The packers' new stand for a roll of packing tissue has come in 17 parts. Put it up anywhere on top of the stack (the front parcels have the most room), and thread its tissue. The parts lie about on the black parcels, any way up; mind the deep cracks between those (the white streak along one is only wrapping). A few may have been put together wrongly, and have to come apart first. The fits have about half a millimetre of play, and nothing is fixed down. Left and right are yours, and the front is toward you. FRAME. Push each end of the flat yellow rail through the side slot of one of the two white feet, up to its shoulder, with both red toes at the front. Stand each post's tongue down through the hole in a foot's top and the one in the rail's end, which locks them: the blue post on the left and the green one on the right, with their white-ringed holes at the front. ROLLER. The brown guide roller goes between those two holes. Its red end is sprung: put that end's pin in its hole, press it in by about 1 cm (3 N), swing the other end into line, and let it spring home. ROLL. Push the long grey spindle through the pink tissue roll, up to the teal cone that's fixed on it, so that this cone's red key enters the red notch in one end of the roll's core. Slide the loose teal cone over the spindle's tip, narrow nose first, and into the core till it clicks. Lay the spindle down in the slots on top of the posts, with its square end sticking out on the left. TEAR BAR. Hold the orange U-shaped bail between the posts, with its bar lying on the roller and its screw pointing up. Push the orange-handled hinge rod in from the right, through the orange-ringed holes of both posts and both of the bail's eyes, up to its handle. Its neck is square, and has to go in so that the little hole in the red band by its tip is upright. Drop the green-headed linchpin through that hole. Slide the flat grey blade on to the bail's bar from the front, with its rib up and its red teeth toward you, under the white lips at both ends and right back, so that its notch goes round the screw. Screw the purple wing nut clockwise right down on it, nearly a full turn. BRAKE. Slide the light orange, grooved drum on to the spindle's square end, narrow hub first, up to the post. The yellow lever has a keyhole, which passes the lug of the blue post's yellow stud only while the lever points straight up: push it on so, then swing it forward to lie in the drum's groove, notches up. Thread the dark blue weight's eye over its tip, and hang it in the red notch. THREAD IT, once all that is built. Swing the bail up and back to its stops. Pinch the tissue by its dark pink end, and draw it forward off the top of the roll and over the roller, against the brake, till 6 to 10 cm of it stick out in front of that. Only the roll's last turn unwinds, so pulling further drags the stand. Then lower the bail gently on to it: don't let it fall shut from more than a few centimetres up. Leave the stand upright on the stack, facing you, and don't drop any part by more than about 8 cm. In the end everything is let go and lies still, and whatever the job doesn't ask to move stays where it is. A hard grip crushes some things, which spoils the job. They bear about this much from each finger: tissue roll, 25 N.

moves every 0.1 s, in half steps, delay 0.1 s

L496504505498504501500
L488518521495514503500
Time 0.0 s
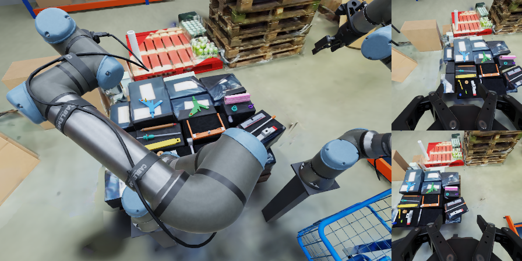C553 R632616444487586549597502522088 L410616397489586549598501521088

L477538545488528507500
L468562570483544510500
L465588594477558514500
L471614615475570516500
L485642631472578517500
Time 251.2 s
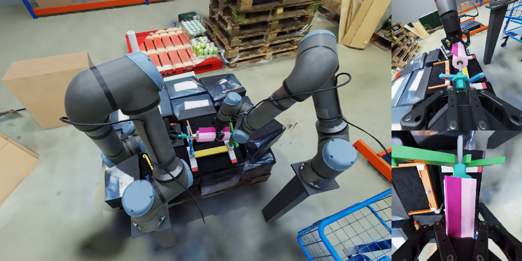C553 R523742422476597494520499402069 L473725412570565529515525404025

R502496501 L508506500
R502496501 L506504500
L506504500
R501500502 L506504500
L506504500
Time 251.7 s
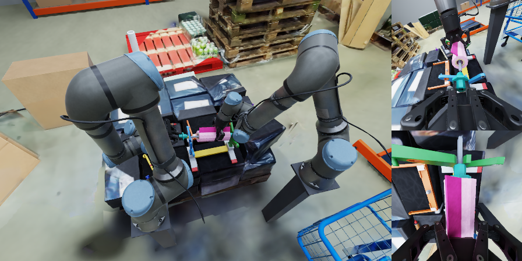C553 R523742423476597494520499402069 L474726412570565529515525404025

L506502500
L506502500
L506504500
L506504500
L506504500
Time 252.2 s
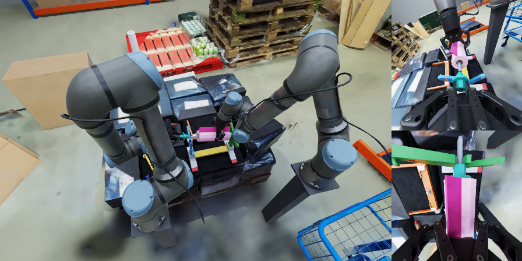C553 R523742423476597494520499402069 L475726412570565529515525404025

L506504500
L506504500
L506504500
L504502499
hold
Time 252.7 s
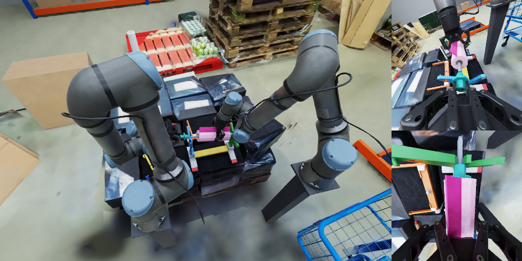C553 R523742423476597494520499402069 L476727412570565529515525404025

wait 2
L504500501
L504500501
L506502502501500502490
L503502503
L506502502
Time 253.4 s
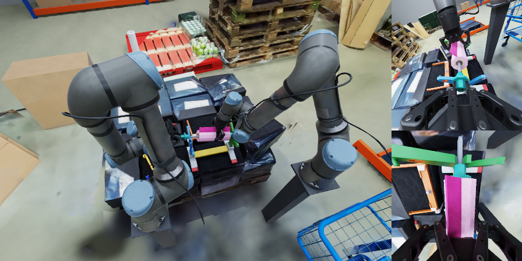C553 R523742423476597494520499402069 L477727413570565529515526405025

L504502501
L506502502499502502490
L506502502
hold
hold
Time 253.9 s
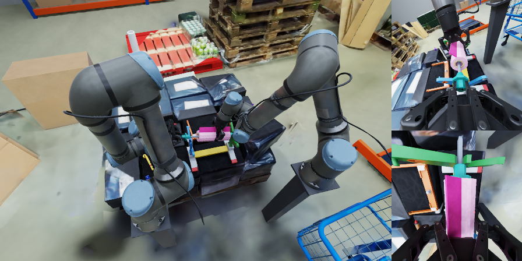C553 R523742423476597494520499402069 L478728413570566528514526404025

hold
hold
hold
L498500501
hold
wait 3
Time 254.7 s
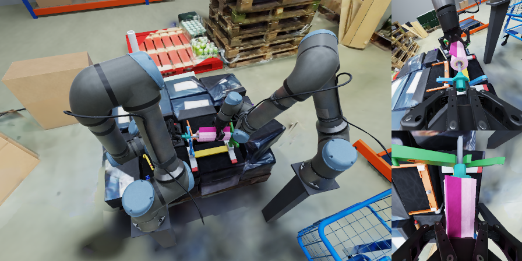C553 R523742423476597494520499402069 L478728413570566528514526404025

hold
L504502501
L508502502
L512504503
L513502504
L513504504
L514502502
L516504502
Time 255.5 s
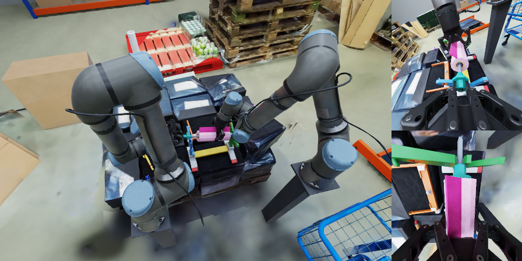C553 R523742423476597494520499402069 L480728414569566528514526404025

L518502503
L520504504
L520502504
L520502504499500502490
L520502504
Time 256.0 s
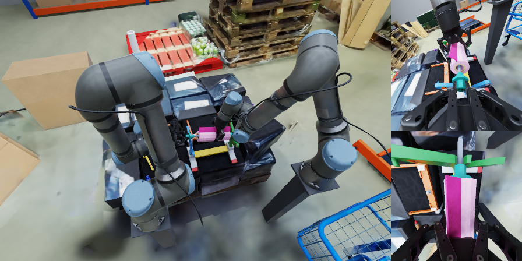C553 R523742423476597494520499402069 L484729415569566528514526404025

L520502504
L520502504
L518502503
L518504503
L518504503
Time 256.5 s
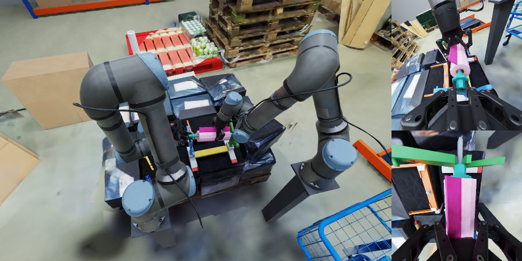C553 R523742423476597494520499402069 L488729415569567528514526404025

L518504503
L510502501
L510502501
L510502501
L512504501
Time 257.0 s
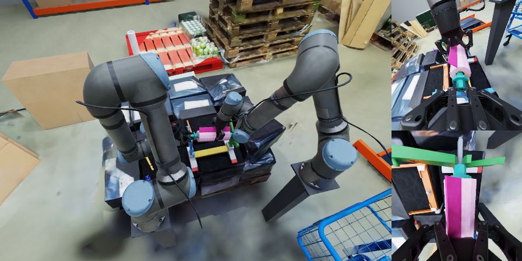C553 R523742423476597494520499402069 L490730416569567528514526404025

L510504503
L510502503
L510502501
L508502500
L508502500
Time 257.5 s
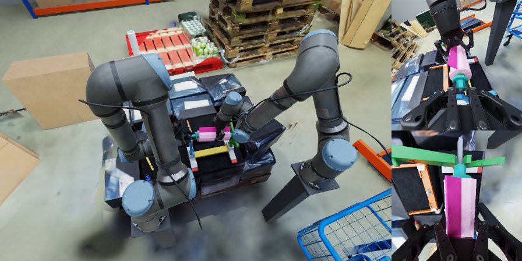C553 R523742423476597494520499402069 L492731416569567528514526404025

L508500500
L508500500
L508500502
L508502502
L508502502
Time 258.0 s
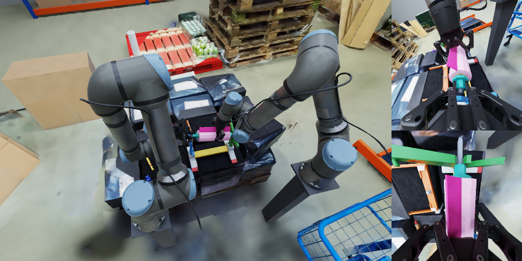C553 R523742423476597494520499402069 L494731417569567528514526404025

L506500500
L506500500
L506500500
L506500500
R502500499 L506500502
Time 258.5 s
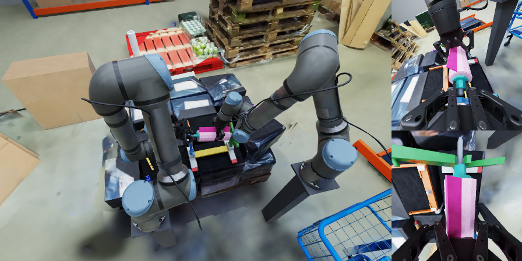C553 R523742423476597494520499402069 L495731417569567528514526404025

L506502502
L508502502
L506500502
L506500500
L504498499
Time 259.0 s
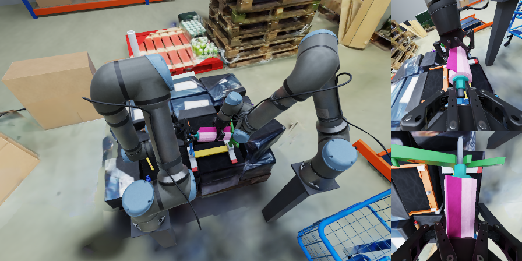C553 R524742423476597494520499402069 L495732417569567528514526404025

L504498499
hold
hold
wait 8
L502498501500500500515
L502498501500500500515
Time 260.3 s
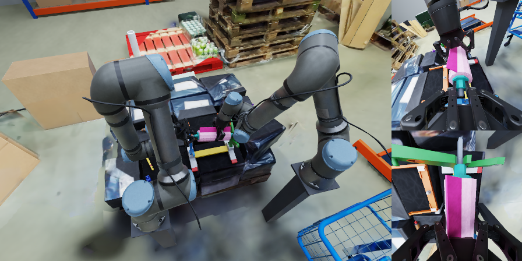C553 R524742423476597494520499402069 L496732417569567528514526404025

L502498501500500500515
L502500499500500500509
hold
hold
hold
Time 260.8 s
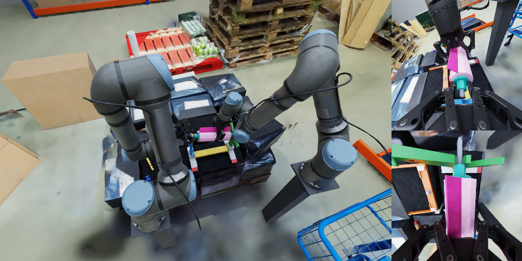C553 R524742422476597494520499402069 L496731417568567528514526404040

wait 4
L493494496
L483486493
L481486494
L480484496
L478482496
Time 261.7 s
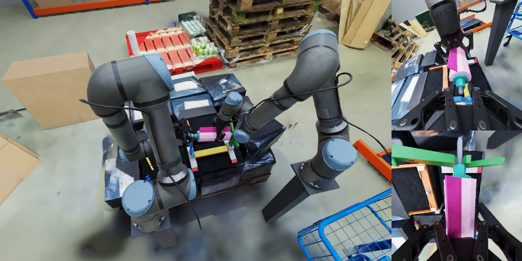C553 R524742423476597494520499402069 L494730416569567528514525404040

L474476495
L478480496
L479480494
L477480493
L475476493
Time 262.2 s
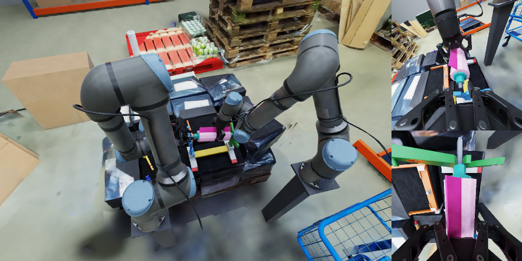C553 R524742423476597494520499402069 L489725414569567528514525404040

L479480494
L487488496
L494496500
hold
hold
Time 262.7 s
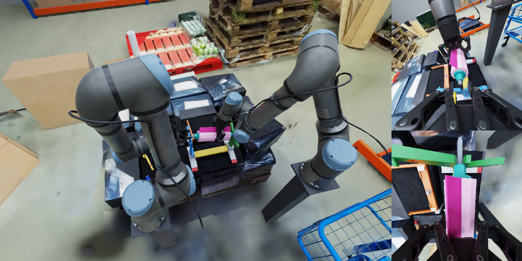C553 R524742423476597494520499402069 L486722413569567528514525404040

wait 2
R500496500 L489506501496504501500
R498492499 L479514500491506502500
R496488499 L471520500487508501500
R494488498 L473522499487508501500
R494490498 L477518500489508501500
R494490498 L479518500491506502500
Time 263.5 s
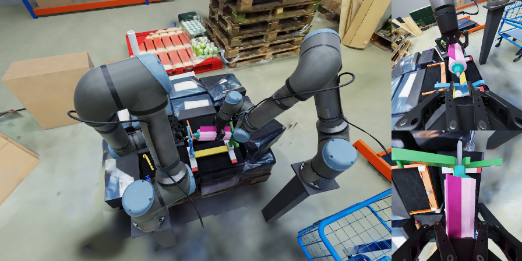C553 R523740423476597494520499402069 L482726413570569519509518402040

R496490499 L475518499491506502500
R497488497 L473520499490506499500
R497490497 L473520501492506500500
R497490497 L473520501492506500500
R499490498 L473520501491506502500
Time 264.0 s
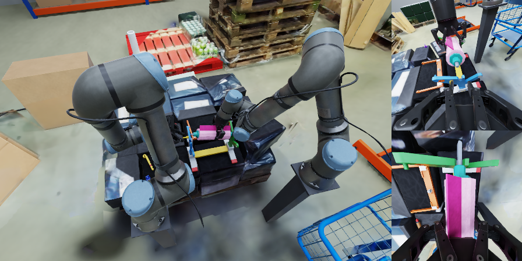C553 R523738423476597494520499402069 L476730413570570511504511401040

R498492499 L479514500493504502500
R496490499 L479516500491504502500
R496490499 L477518500489506501500
R496486499 L473520501487508501500
R496486499 L473520499487510501500
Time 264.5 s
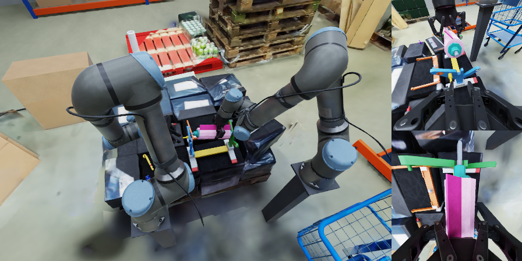C553 R523736423476597494520499402069 L471734413570572503500504400040

R496488499 L477518500489508501500
R498480499 L485510500494504500500
R501472498 L494504498
R501464498
R500470500
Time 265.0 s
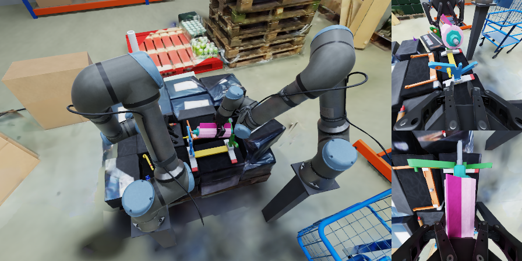C553 R523731423476597494520499402069 L468736413569572496496499400040

R500470500
R500468500
R500464500
R500468500
R498480499496514507500
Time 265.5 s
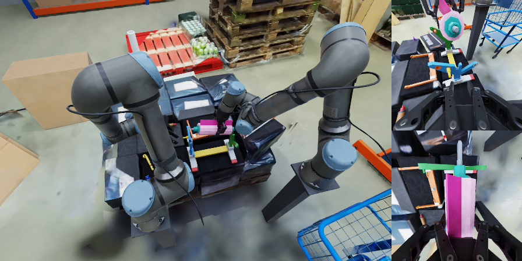C553 R524725423477597494520499402069 L468736413569572496496499400040

R496490499494528513500
R496498499491540516500
R496500499492540514500
R496500499492540514500
R499500498492538514500
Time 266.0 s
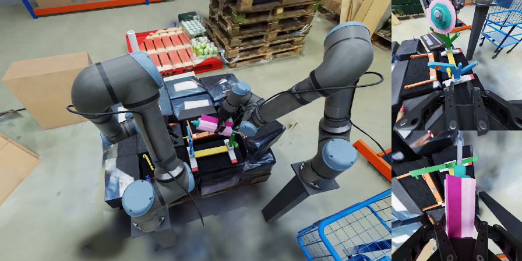C553 R523722423466594496497495400069 L468736413569572496496499400040

R497500497491538516500
R497502497491540516500
R496502499492540514500
R496502499492540514500
R496502499492538514500
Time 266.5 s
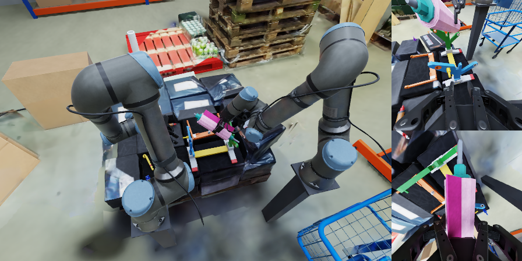C553 R523722423455589503467486407069 L468736413569572496496499400040

R497502497491538516500
R497502497492538514500
R496504499491540516500
R494504498492540514500
R496504499491540516500
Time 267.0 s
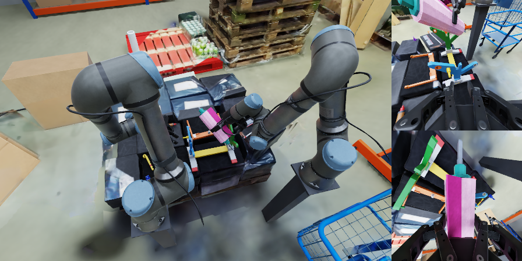C553 R522722423446583513442475423069 L468736413569572496496499400040

R495502496492538514500
R496502499492540514500
R496502499492540514500
R496504499491540516500
R497504497491538516500
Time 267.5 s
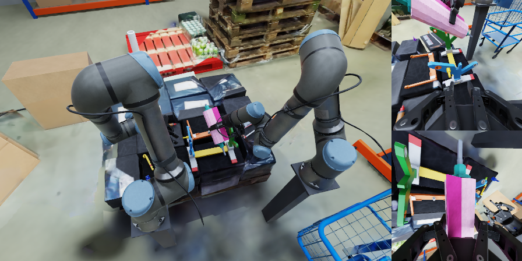C553 R521722424443578526424463447069 L468736413569572496496499400040

R497504497492538514500
R496504499492538514500
R496504499492540514500
R496504499491540516500
R497504497493540517500
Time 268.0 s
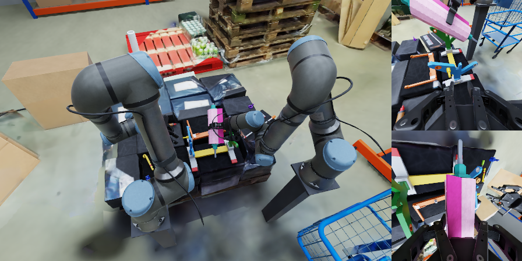C553 R520722424444573539417450475069 L468736413569572496496499400040

R496504499493538517500
R496504499492538514500
R498504499492538514500
R496504499492540514500
R496504499491540516500
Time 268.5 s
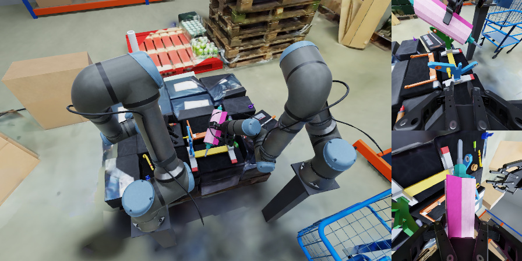C553 R520723424450569552420440504069 L468736413569572496496499400040

R496504499491540516500
R494502498491538516500
R494502498494538515500
R494502498491540516500
R497502497493540517500
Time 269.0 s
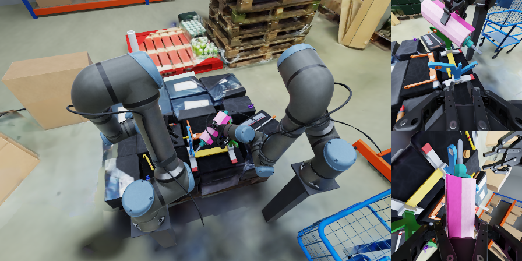C553 R519724424460568562434432532069 L468736413569572496496499400040

R496502499491540516500
R496502499494538515500
R496502499491538516500
R497502497491538516500
R496502499491540516500
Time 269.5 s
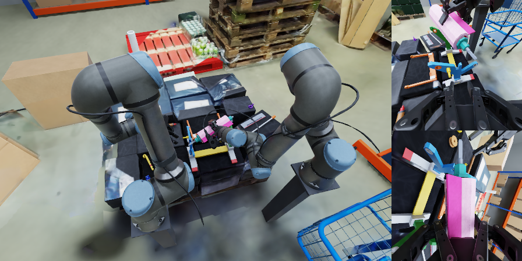C553 R519725424473568568456428554069 L468736413569572496496499400040

R496502499493540517500
R496502499493540517500
R497502497491540516500
R497512497495524511500
R499522498496510505500
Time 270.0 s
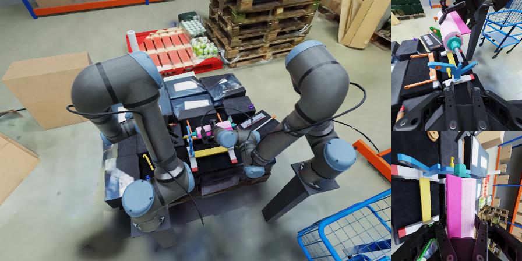C553 R519726424486569571484428568069 L468736413569572496496499400040

R500528500
R501524498
R498522499
R499522498
R499522498
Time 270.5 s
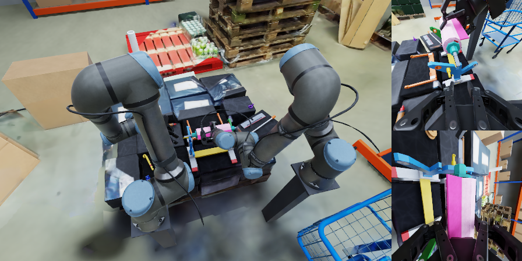C553 R519731424487570570486428569069 L468736413569572496496499400040

R499518498
R498516499
R496514499
R499514498
R499512498
